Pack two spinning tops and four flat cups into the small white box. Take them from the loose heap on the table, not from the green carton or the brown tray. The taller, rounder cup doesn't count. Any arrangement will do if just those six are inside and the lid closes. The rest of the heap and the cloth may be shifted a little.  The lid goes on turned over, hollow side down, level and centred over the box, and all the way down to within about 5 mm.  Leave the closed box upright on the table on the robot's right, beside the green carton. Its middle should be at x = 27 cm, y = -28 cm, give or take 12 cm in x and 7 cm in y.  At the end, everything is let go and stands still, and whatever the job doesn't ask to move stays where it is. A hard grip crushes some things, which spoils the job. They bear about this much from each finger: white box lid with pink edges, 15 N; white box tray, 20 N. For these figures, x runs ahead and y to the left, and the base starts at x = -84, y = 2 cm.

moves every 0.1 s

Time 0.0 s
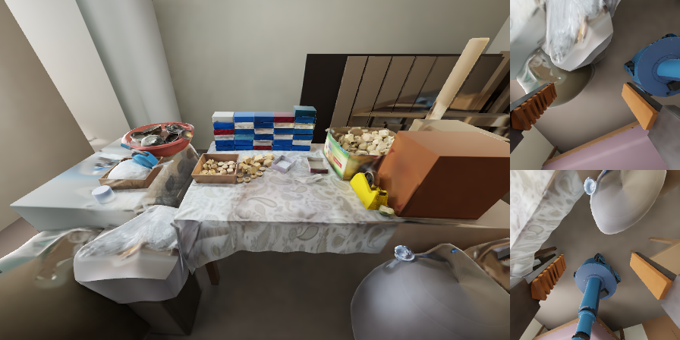C534 R626582284498598519575514436068 L382581289501597522578513438069 E500534

R487502500499508501500 L512503505499508501500
R474504501499516501500 L525505510499517502500
R458506502498523501500 L539509516498528503500
R447508502498529502500 L549511520496535504500
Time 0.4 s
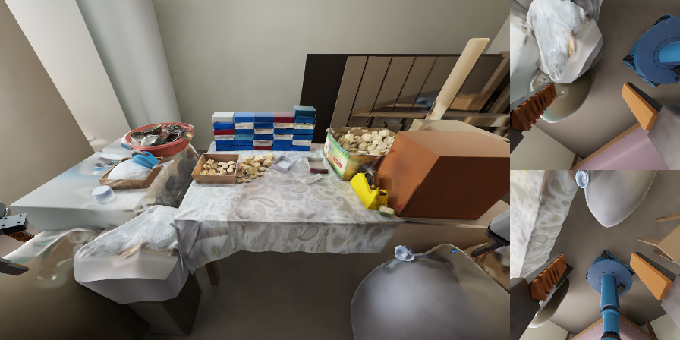C534 R612585284500599516551514415068 L394584295504598519554514417069 E500534

R441509502497531501500 L555513522496538505500
R440509501497532502500 L557514523496540505500
R438509501497532502500 L557514522496540505500
R438509502497532502500 L559514522496540505500
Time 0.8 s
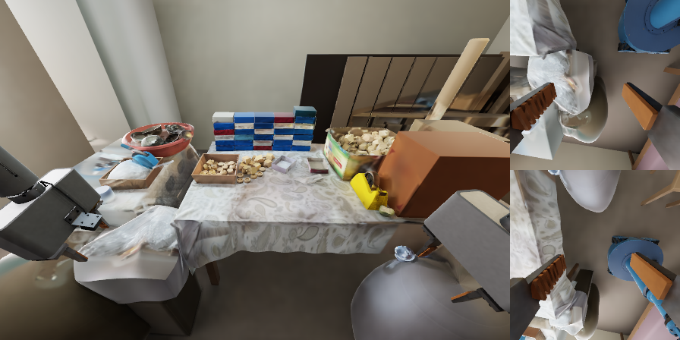C534 R586589285502599510501510401068 L418590305506599510496510401069 E500534

R437509502497532501500 L558514523496541505500
R437510502497532502500 L559514523496540505500
R438510501497533502500 L552512519497535505500
R438509502497533502500 L547510516497531504500
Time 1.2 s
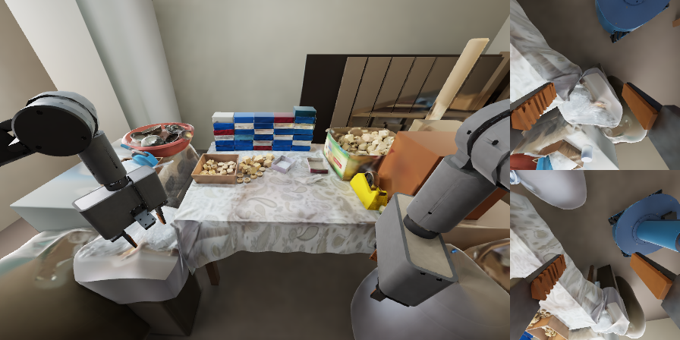C534 R559593287502600503449504414068 L440596314503600502442503419069 E500534

R444509501498528502500 L533507511498521503500
R450508500498526502500 L521505506499514502500
R466506501499518501500 L511502502499507501500
R479504501499510500500 L504500499
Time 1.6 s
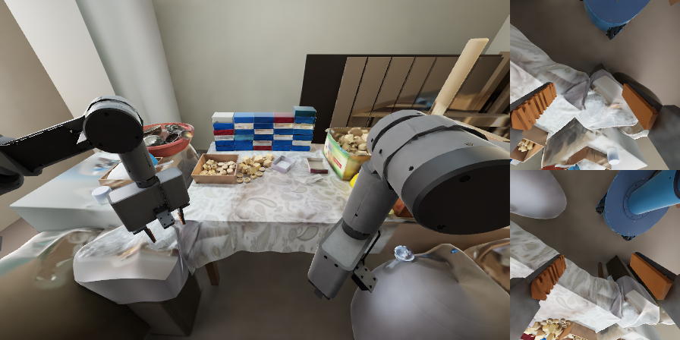C534 R540596287500600499424499435068 L448598317501600500428500430069 E500534

R490501500500505500500 L502499498
L502499498
L501499499
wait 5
B505498499
B509496498
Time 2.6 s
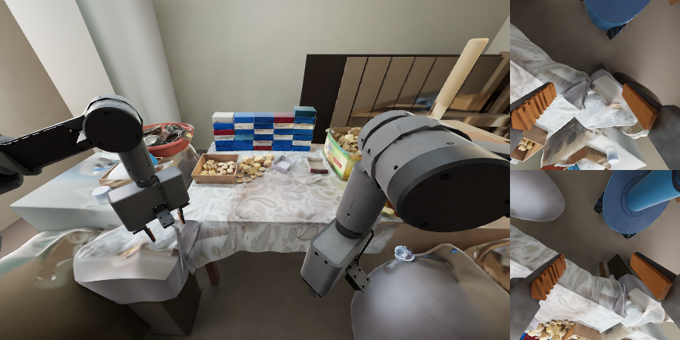C534 R538596287500600499422499437068 L448598318500600500428500430069 E500534

B514495498
B517494498
B518494498
B518493498
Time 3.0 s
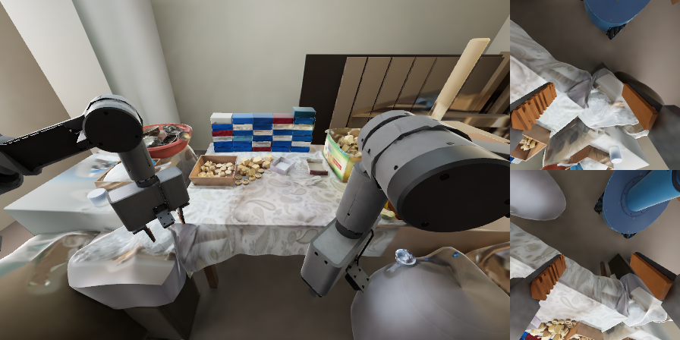C534 R535595289500600499422499437068 L444597320500600500428500430069 E500534

B518493498
B517493498
B517493498
B517494498
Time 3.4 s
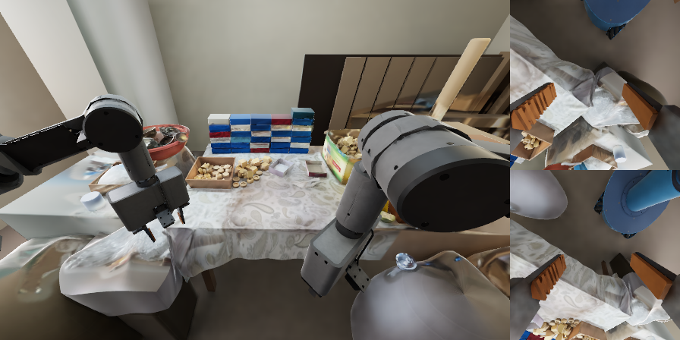C535 R536595292500600499422499437068 L445597322500600500428500430069 E500534

B518494498
B518494497
B518493498
B518493498
